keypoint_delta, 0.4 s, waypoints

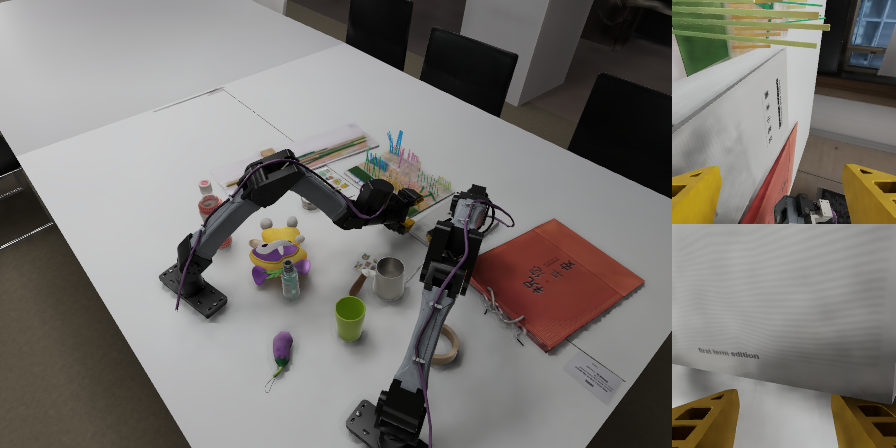R 288 934 883, -23 92 33, 49 40 -78, 49. L 226 875 985, 81 32 48, 24 -94 23, 66. Camera 956, 0 69 73, 100 0 0

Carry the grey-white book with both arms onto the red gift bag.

R506496499504500502499498509 L499500501500504497502495499
